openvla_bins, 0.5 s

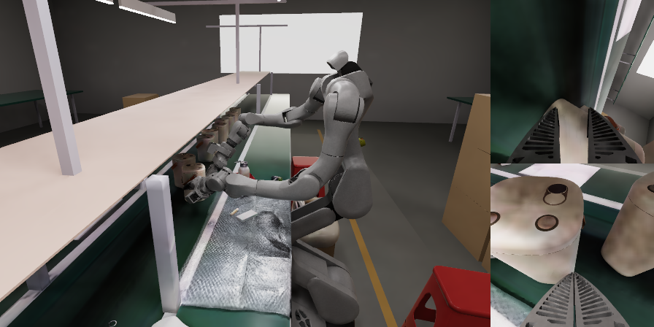R -217 97 1554, -58 81 10, -32 -34 89, 0. L -272 144 1430, -54 24 81, -60 -79 -16, 54. Camera 665, 0 -94 -34

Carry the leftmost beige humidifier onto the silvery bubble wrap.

126 127 124 125 127 128 0 129 124 131 129 132 130 115
